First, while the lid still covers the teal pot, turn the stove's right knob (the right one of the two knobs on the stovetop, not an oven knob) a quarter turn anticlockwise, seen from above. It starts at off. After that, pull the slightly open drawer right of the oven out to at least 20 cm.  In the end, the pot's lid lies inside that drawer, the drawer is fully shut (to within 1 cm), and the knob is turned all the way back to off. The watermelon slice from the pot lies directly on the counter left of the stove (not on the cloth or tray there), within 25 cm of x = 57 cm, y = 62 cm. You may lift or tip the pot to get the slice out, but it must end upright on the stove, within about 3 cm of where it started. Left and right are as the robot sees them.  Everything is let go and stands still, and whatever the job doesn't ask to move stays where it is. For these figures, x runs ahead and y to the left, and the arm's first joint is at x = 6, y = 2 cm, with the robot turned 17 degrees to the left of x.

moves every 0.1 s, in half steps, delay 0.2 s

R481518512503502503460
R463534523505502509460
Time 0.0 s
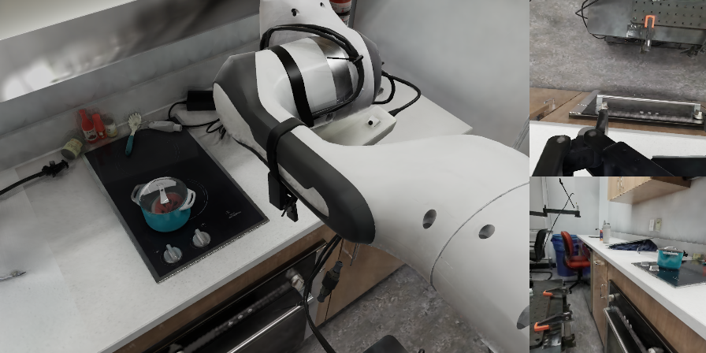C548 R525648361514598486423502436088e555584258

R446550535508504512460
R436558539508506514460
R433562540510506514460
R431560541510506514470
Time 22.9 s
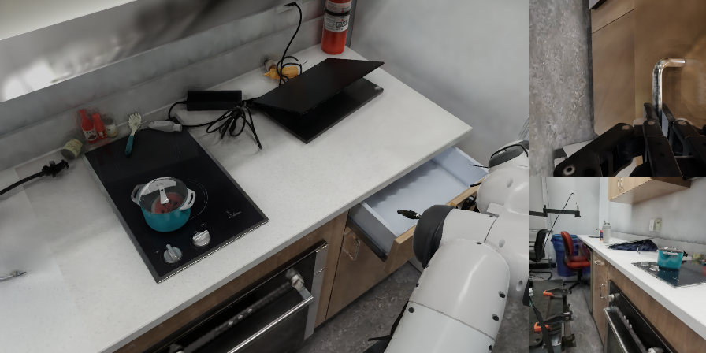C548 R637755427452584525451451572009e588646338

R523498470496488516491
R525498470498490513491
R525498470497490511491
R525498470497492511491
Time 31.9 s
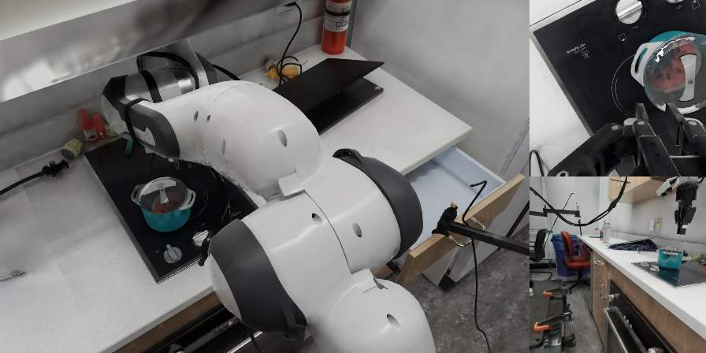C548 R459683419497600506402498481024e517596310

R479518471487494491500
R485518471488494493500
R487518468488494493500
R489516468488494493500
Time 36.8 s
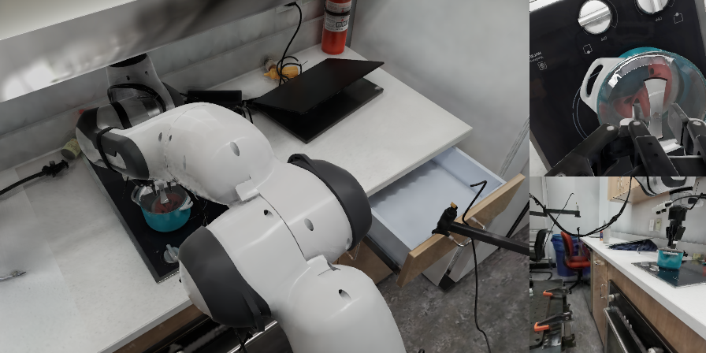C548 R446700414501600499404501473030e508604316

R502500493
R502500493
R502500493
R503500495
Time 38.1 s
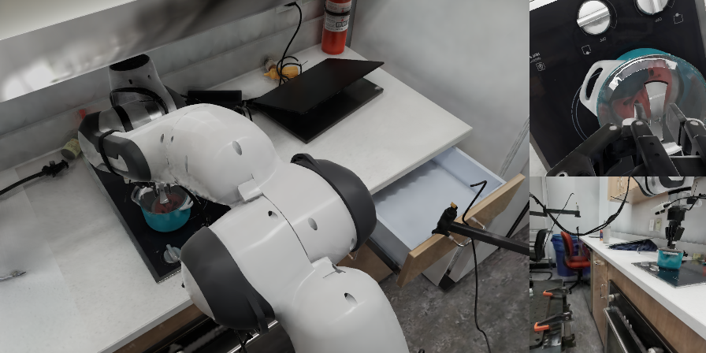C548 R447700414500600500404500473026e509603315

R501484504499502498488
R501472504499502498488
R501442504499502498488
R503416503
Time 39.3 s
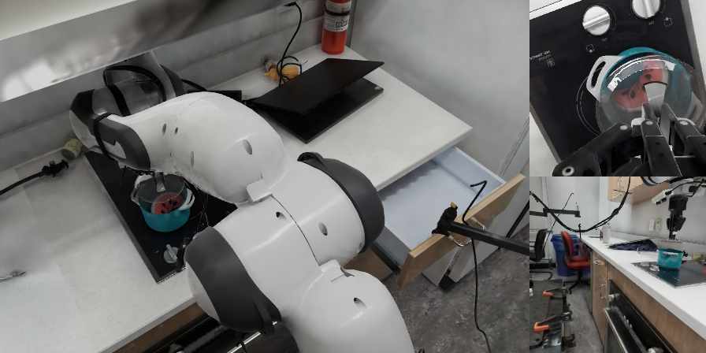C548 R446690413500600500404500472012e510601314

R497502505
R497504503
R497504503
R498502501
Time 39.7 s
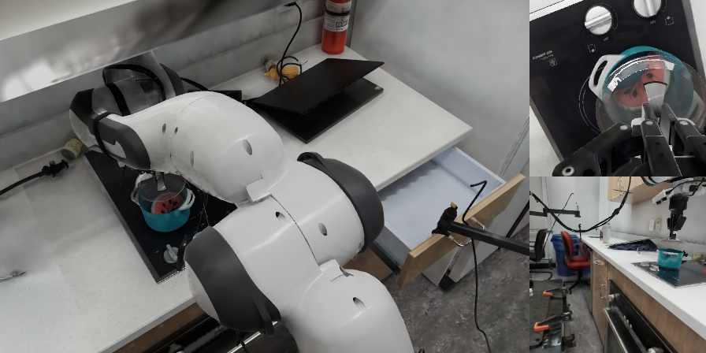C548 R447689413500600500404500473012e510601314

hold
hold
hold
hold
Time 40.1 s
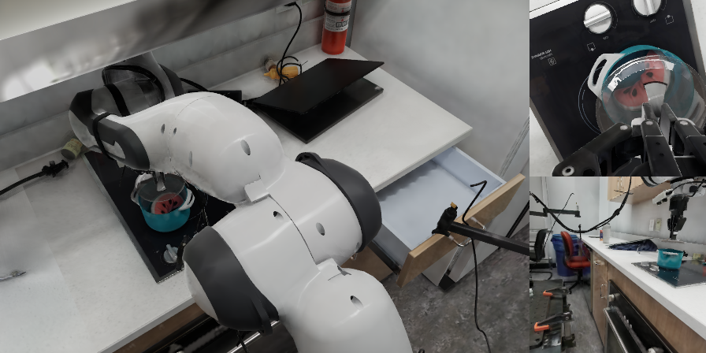C548 R446690414500600500404500473012e510602314

hold
R528498511
R555498524
R578496533
R592498536
R597500532499494502490
R595500526499494502490
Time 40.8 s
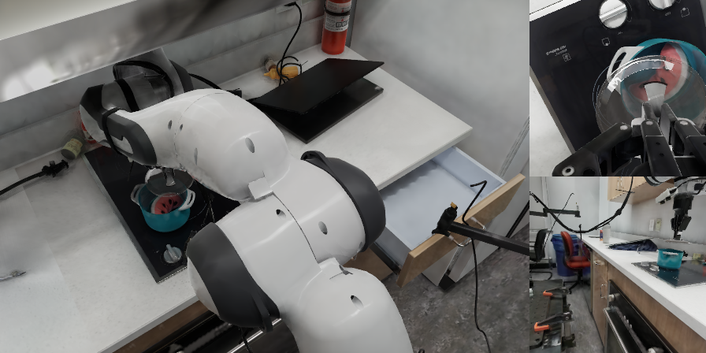C548 R453690418502600501403502475012e511602315

R594504521497492505490
R590506515497492505490
R589506514498492507490
R589510512500492506490
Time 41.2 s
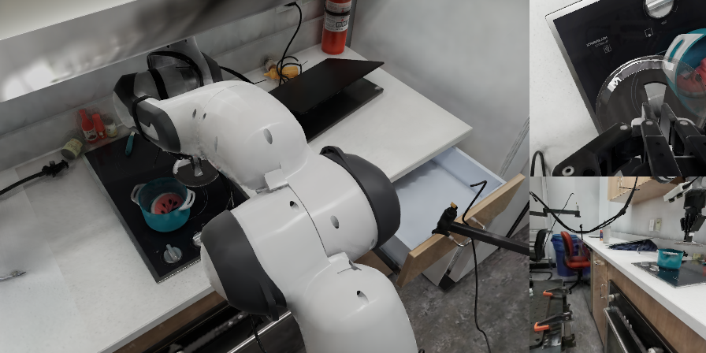C548 R468690425503600501403503475012e515601317

R587512512500492508490
R585514513500494508490
R584514515503494510490
R582514518503494510490
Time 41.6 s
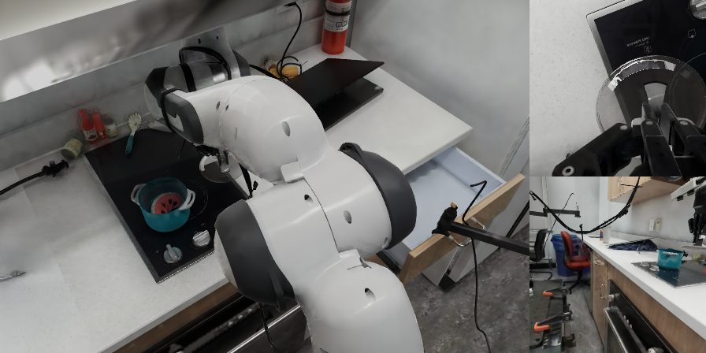C548 R483692429504600499404504474012e518601319

R582514518503492510490
R582514518503492510490
R580516518503492512490
R581518520503494512490
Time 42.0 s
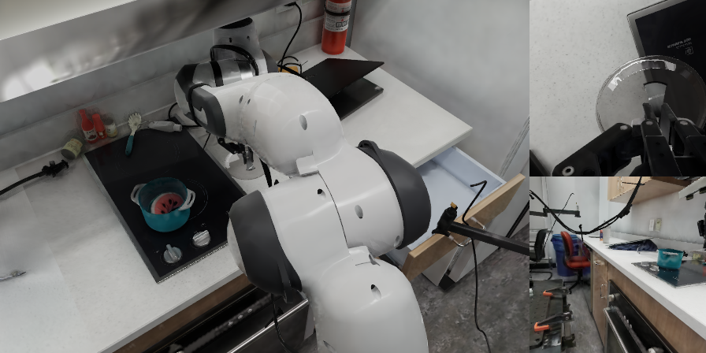C548 R497694433505600499404504473012e522601320

R581520522503494510490
R581522526505494509490
R579524529505494509490
R580526531505492509490
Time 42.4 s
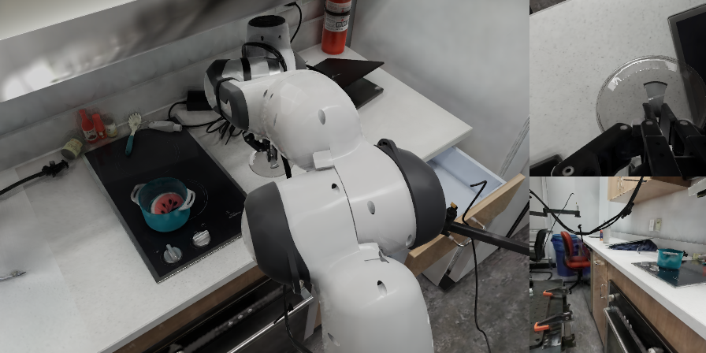C548 R511695436504600498404503472012e526601322

R580526533504492507490
R582524537504494507490
R581522541506494507490
R580522545506494507490
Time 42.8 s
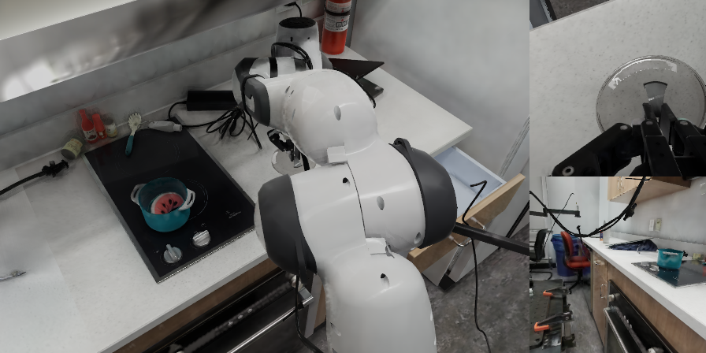C548 R525698439503600498404502471012e529602325

R580522545506494507490
R582522547506492507490
R582522547506492507490
R584522546506494507490
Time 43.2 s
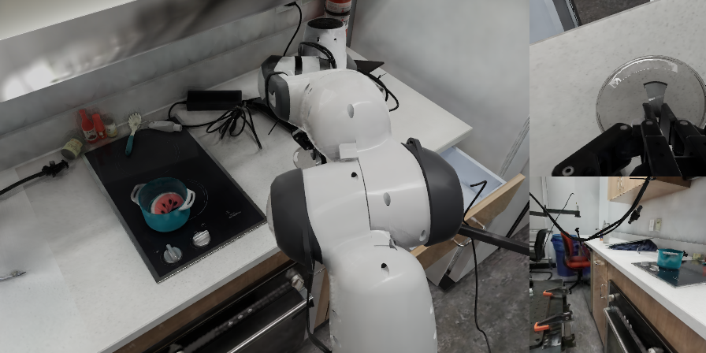C548 R537700442503600498404502471012e532604328

R584522546504494507490
R584522546504494507490
R584522546504494507490
R585520542502494508490
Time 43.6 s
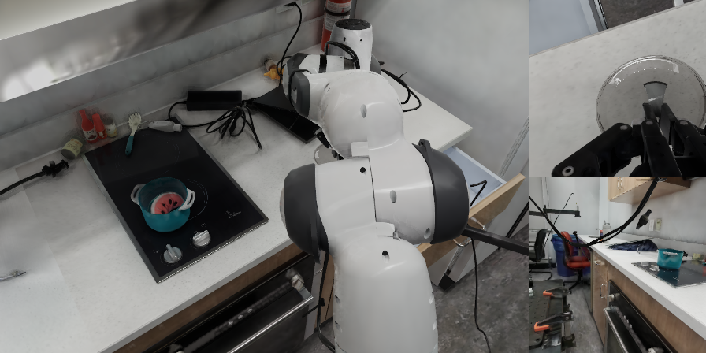C548 R553703448503600499405502470012e537608332

R585520542502492508490
R585520540502492506490
R587520535502494506490
R588520531502494506490
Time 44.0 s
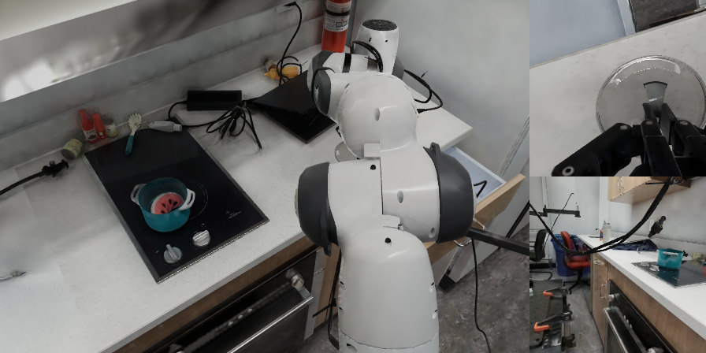C548 R567705452503600499405502469012e542614337

R587520527502494508490
R589520518502494508490
R590520509502494508490
R590520503504494507490
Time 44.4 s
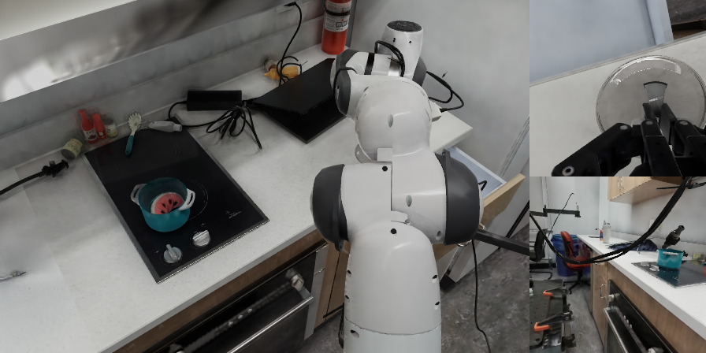C548 R579708454503600499405502468012e547619341

R588520495504494507490
R588518489504496507490
R587518485504496507490
R587518483504496507490
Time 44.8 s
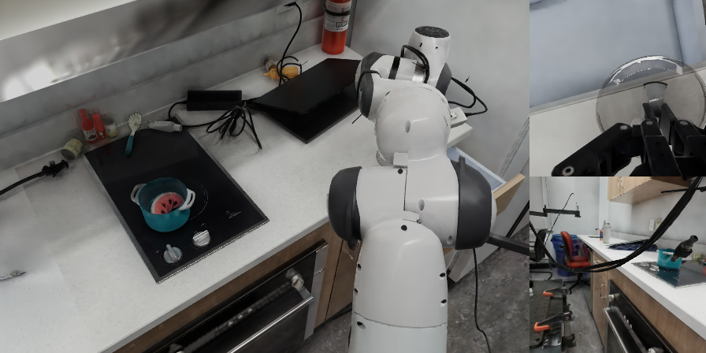C548 R595711453503600498405502468012e554624343

R589520483506496507490
R589520483506496505490
R580538487506496505490
R571556492507496504490
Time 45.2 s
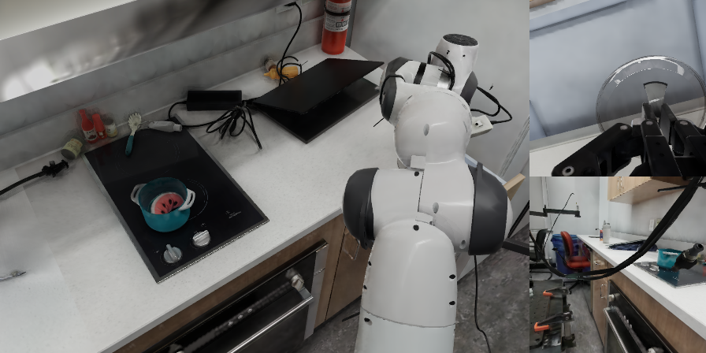C548 R609713449502600497405501468012e559625343

R562568497507494504490
R543584506509494504490
R526594511509496504490
R513598515509496504490
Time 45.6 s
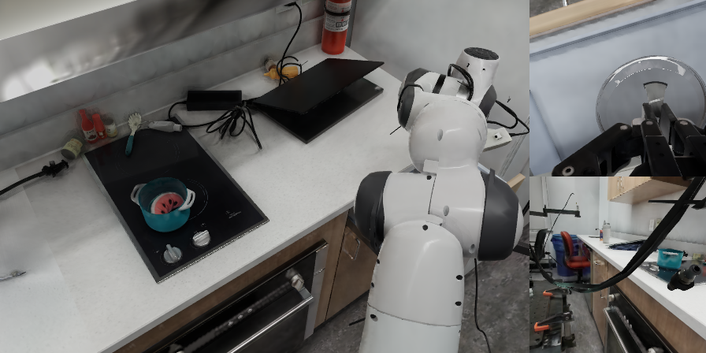C548 R619720444501600496405500468012e564628343

R505602517509496504490
R503602516509496504490
R504600515510496505490
R506594515510498505490
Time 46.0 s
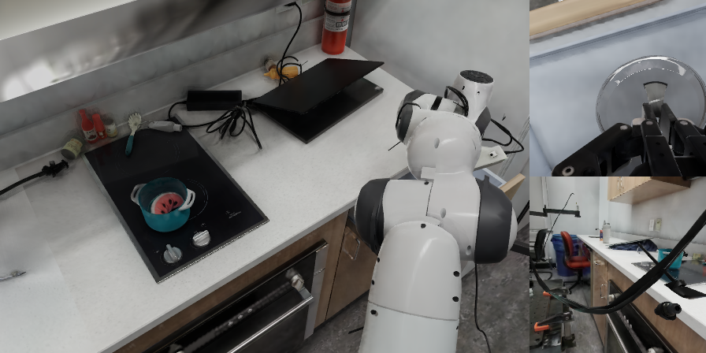C548 R621734444502600496406500467012e565635345

R509584516510498505490
R509570518512498505490
R510556520512498505490
R508546521512498505490
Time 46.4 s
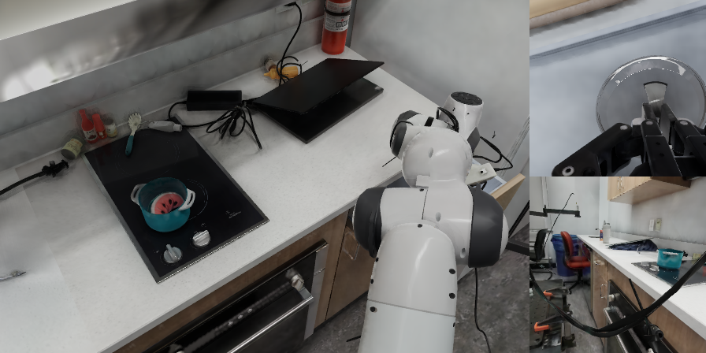C548 R621748443502600495406500467012e566641347

R508538519510498505490
R508532519510498505490
R508528519512498505490
R508526519512498505490
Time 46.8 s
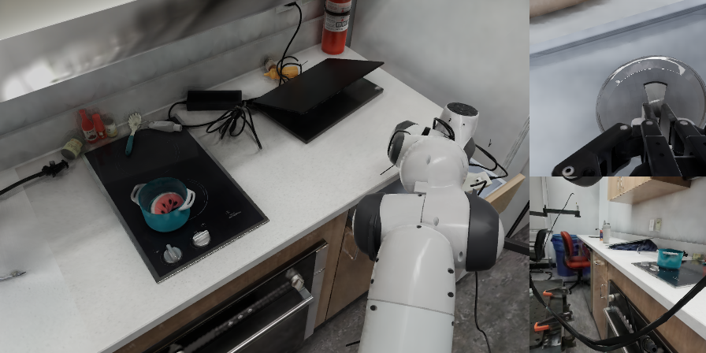C548 R621755444502600495406500467012e566646348

R507524517512498505490
R507524517510498505490
R507522517510498505490
R509518516510498505490
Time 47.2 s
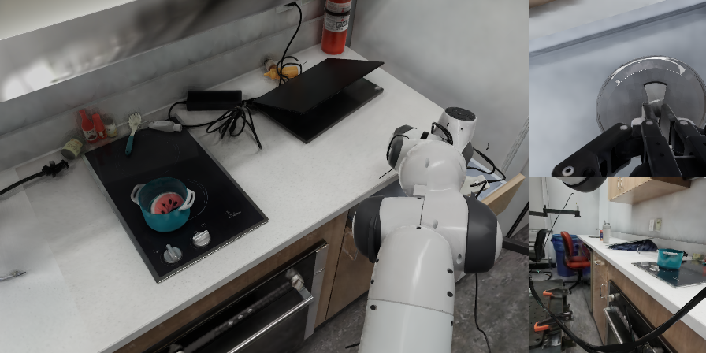C548 R621758444502600496406500467012e567648349

R508512514510498505490
R506508515510498505490
R506508513510498505490
R506508513510498505490
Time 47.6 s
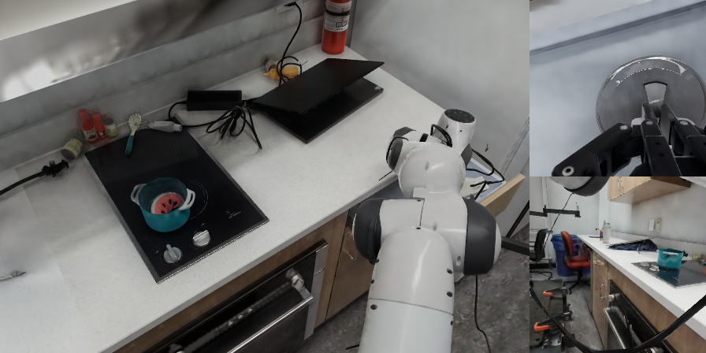C548 R621760444502600496406500466012e567649349

R506508513510498505490
R507508510507500504490
R504506507
R501504504
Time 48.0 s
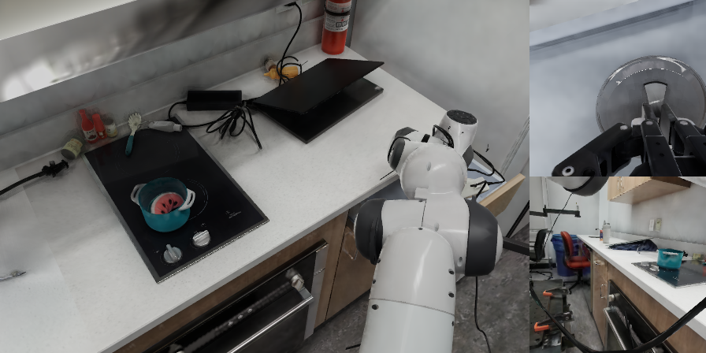C548 R621760445500600498406500466012e568650349

R499504502
R496504501
R496504501
R498504499
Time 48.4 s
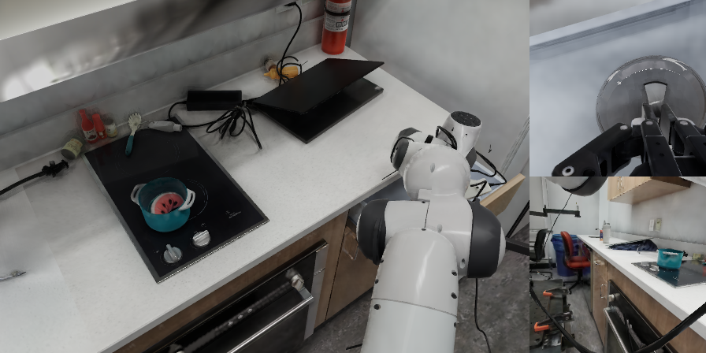C548 R622761446499600500406499466012e569650348

R498504499
R498504499
R498504499
R498504499
R498502499
R498502499500500500514
R498502499500500500510
R499474498500500500510
R503444495
R506414492
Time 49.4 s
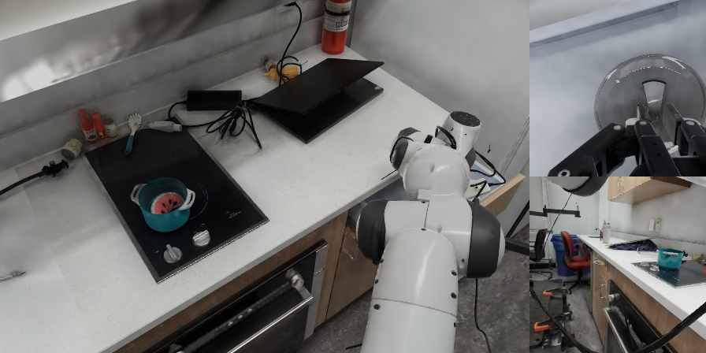C548 R622761446499600500406499466021e569650349

R507386488
R507370481
R504364470
R505366459492498502500
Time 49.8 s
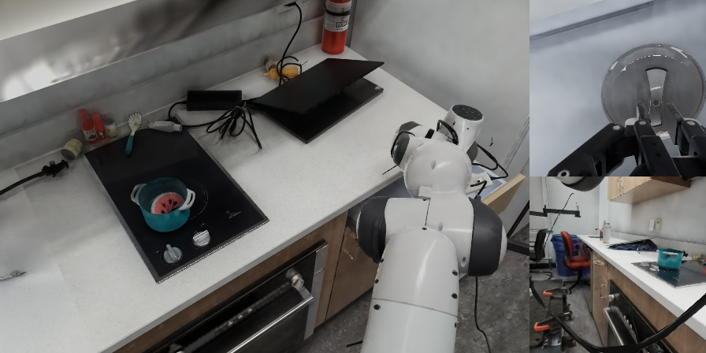C548 R622754449500600503406501466021e568647348

R506370450492494502500
R520386432491486505500
R530400416491478505500
R544424400492470509500
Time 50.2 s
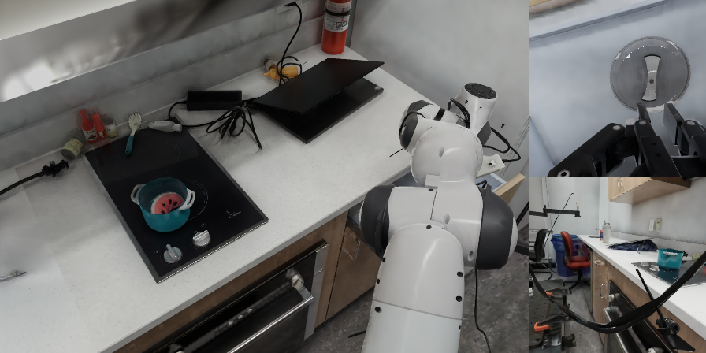C548 R624738449499600504407501464021e568638346

R551444387493466510500
R553458382493462512500
R547466384494460514500
R540466388496458516500
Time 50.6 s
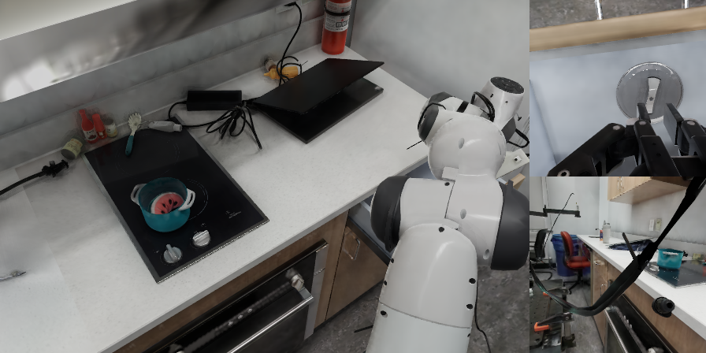C548 R631731440497600503413499451021e570630341

R538464393496458516500
R538462395496458516500
R538462395498458515500
R535476400498460515500
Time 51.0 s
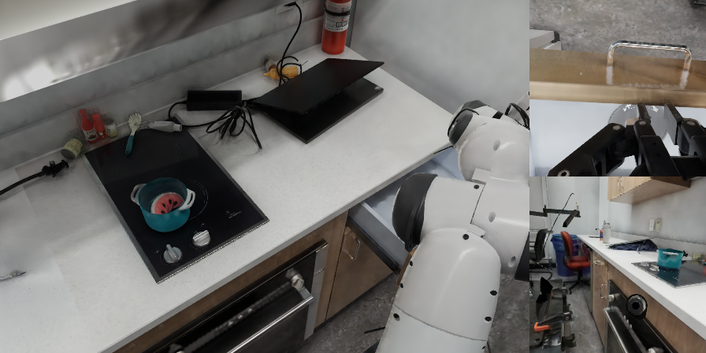C548 R641731427491600502425494434021e576626337

R534490403498460513500
R521516423497470511500
R510538441496478509500
R497556461495486506500
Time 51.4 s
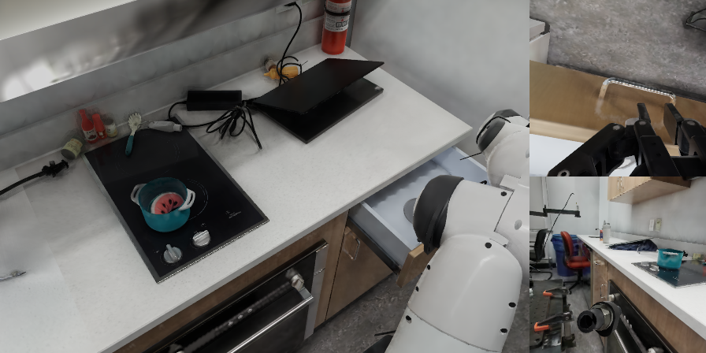C548 R648732416486599501438492422021e581624333

R496570478497492503500
R497578488
R500580494
R493564510
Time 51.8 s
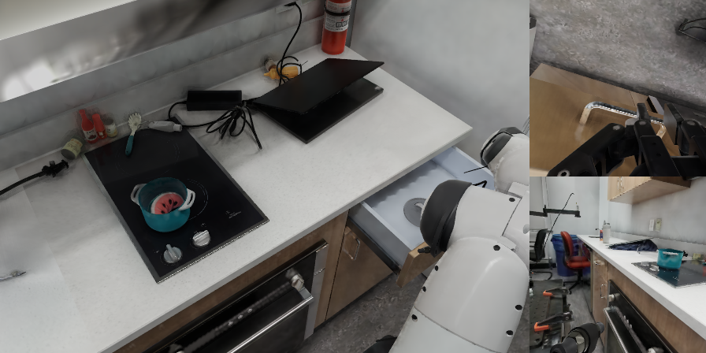C548 R649741410482598498445488417021e585627332

R486546529504500501500
R474516555511500501500
R465494573513500500500
R456480586515502502500
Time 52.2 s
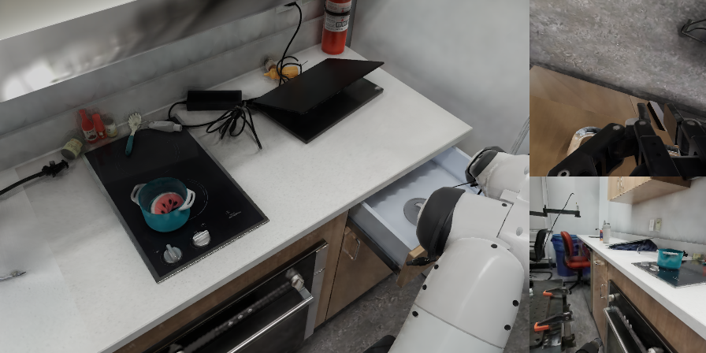C548 R646757411482598498447488416021e586634335

R445474597517502501500
R439474605517504501500
R438472608517504501500
R437472606517504501500
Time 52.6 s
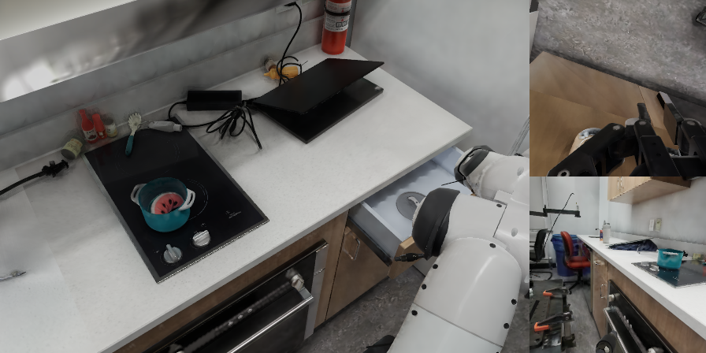C548 R642759418481598503447492415021e585636337

R438472603517506501500
R440472601517506501500
R442472600518506503500
R443472598518506503500
